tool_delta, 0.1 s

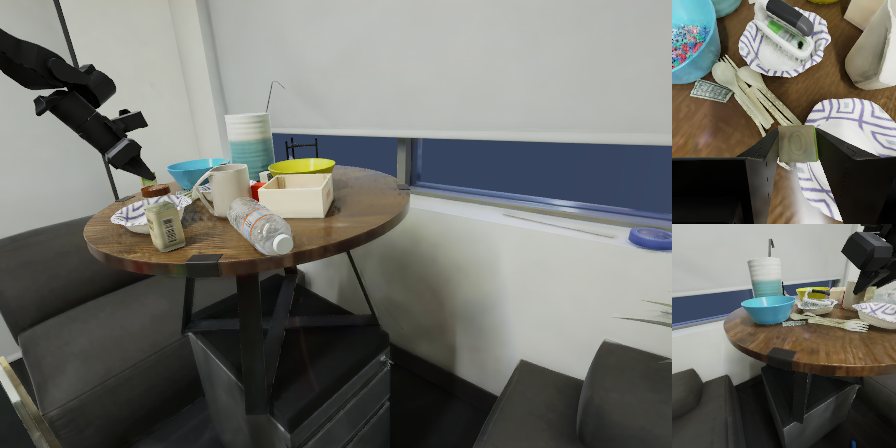R -420 138 709, 44 82 36, 61 2 -79, 27. Camera 230, -2 36 93, 100 5 0

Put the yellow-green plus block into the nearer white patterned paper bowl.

R488558494497500501473
